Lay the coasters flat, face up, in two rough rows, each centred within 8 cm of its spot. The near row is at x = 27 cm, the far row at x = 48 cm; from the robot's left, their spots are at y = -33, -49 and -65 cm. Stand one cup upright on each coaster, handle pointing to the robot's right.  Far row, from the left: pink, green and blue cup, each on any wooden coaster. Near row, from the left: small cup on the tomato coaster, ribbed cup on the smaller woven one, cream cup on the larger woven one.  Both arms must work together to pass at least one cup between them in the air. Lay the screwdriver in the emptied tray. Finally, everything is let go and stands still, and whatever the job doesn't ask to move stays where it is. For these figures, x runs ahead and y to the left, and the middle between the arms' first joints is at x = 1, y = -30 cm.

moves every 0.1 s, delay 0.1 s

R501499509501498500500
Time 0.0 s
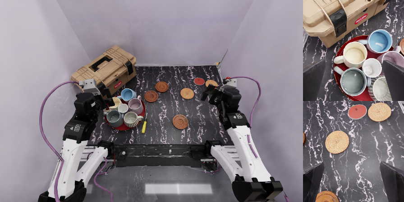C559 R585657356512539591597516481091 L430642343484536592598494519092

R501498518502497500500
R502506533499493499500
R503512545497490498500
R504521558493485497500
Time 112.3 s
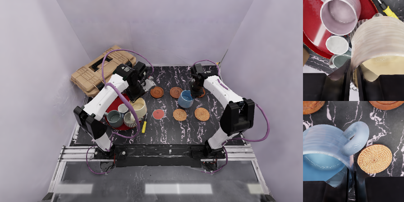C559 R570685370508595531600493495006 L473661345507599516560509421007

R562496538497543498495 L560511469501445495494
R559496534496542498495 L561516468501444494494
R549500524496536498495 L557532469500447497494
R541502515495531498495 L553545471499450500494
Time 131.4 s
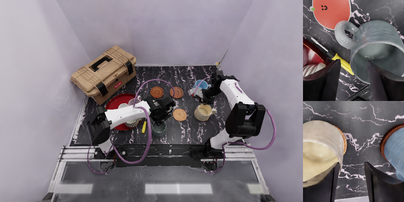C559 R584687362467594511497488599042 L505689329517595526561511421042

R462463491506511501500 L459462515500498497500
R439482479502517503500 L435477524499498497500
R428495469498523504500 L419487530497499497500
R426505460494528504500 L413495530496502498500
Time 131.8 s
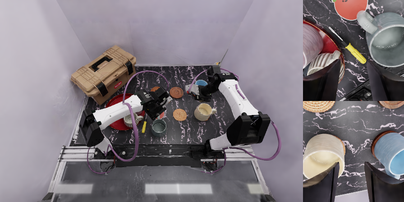C559 R570676358467592518503482598042 L494680335518595527565510425042

R426507460493532503500 L417498530496505497500
R430507462494536502500 L422499529496508496500
R432507463495538501500 L424499529497509495500
R435508465496539499500 L433499526497510494500
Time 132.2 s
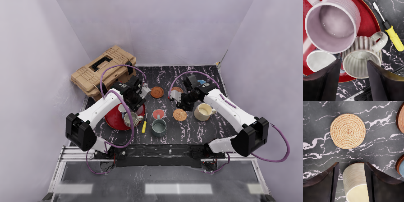C559 R542679342469593517523490597042 L462681349517596524570505429042

R437509467497539498500 L441499522498511494500
R441509476498537498500 L460499515498511494500
R443503485502534500500 L474498512498511495500
R455495495505529502500 L491493508500509495500
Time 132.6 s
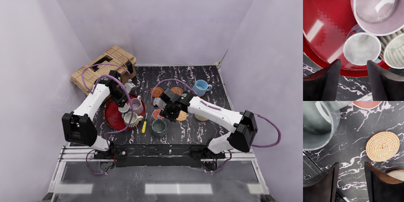C559 R523685328478596517546495588042 L444684355520596520569500428042

R465492500506524503500 L500489505502508495500
R481492505505517502500 L505488501502506495500
R490492508505512501500 L504489501501504496500
R495492508505507500500 L503489501501502496500
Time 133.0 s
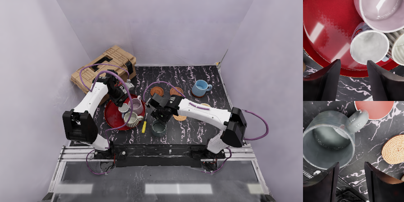C559 R515685326480596522560495580042 L443684356523596519565499424042

R496492508505505500500 L503489501501502496500
R496492508505503500500 L502490501501501497500
R496493507505502500500 L502494499
R497494506504501500500 L501497498
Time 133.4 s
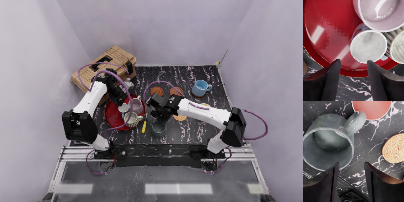C559 R514684327480595524563494578042 L444681357525595519564498423042

R499497503
R500499502
hold
hold
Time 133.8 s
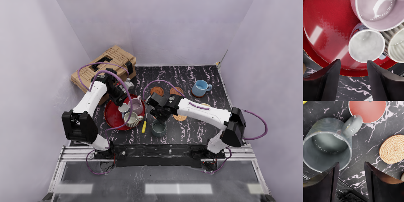C559 R514683329480594527564491577042 L444681356526595518564497423042

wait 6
R499504498499498500500 L500501505
R497509496499495501500 L501502508502500500500
R498520497499496501500 L501508511
R500531499499496501500 L502515513502501500500
R503540499499497500500 L501525510
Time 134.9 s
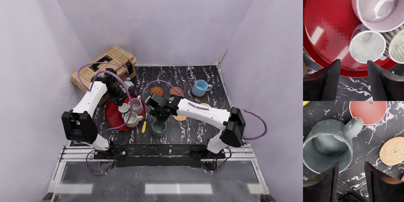C559 R513685329480594527563491577042 L444681357526594520564498423042

R502541501 L501535505
R499534503 L500544500
R497528504500498503500 L500546499497501501500
R498519503500499503486 L500538502
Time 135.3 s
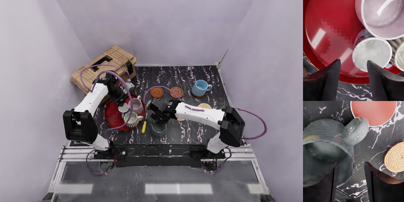C559 R514695328481594527561490578042 L444687358527594522564500423042

R499513502500499502486 L500533503
R500509501499499501489 L500525502499501501486
R502508500 L500520500498501501486
R503508499498499500482 L500517498497501501489
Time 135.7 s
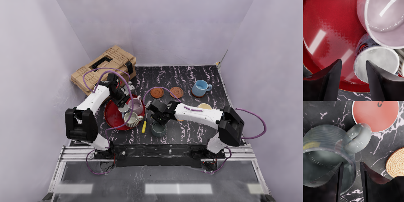C559 R513697329478594528561491579028 L444692359527594523564501423034

R503508499498499500482 L500516497496501501500
R503507499498499500484 L500517496496501501482
R503505499498499499495 L500517496496501501482
R502504499499500500492 L500515495496501501484
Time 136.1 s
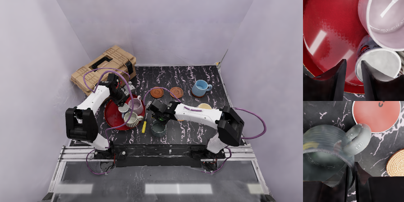C559 R513698329478594527561491579008 L445693360527594523564501423017

R501503498499500500494 L500509496
R501500498499500500495 L500503500500500500492
R501496498499500500495 L499502500500500500494
R501488499 L499497500500500500495
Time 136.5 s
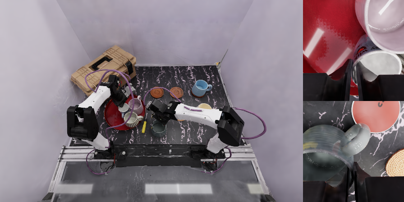C559 R514698329478594527560491579006 L444696359526594520563499423006

R501480499 L500492500500500500495
R501472499 L500480500
R501464499 L500468500
R497462502 L500451500
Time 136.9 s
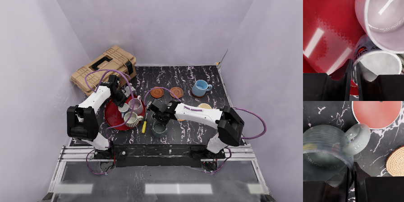C559 R515697327481595523560492580006 L444695358526595519563498423006

R494463504503501503495 L501438502
R495470504503501503495 L500438499
R496474503503501503495 L500443494
R496477504503501504495 L499458489
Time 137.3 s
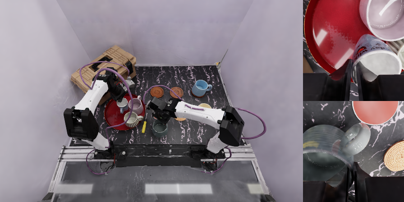C559 R515693327482596523559492580006 L445681362526594523563501422006

R494477504503501504495 L499468488496500500495
R493477505504501505495 L499480489496500500495
R493477505504501505495 L500485491
R493479505504501505495 L500487494
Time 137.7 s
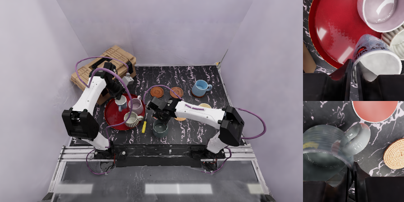C559 R515692327482596523559492580006 L444674360526594520563499422006

R495484504503501504495 L500487496
R499488502503500503495 L501486498
R501493501 L501486499
R501497501 L501488499
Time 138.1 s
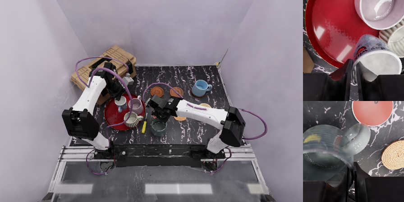C559 R514688328479594525560493580006 L444673359526595519563498422006

L500493498
R500503501 L500497497
R500504500 L501498498
R500504500 L501498499
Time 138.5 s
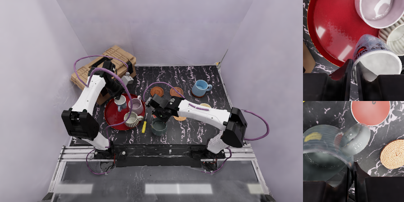C559 R514687329478594526560492580006 L444671359526595519563498422006

R500504500 L501498501
R500503500 L501498501
R500503500 L501498501
R500503500 L501498501
R500503500 L501498501
R500503500 L501498501
R500503500 L501498501
R500503500 L501498501
R504503506499505499495 L501498501
R508502511499509499495 L500498501
R517501524499518499495
R525500535500527499495
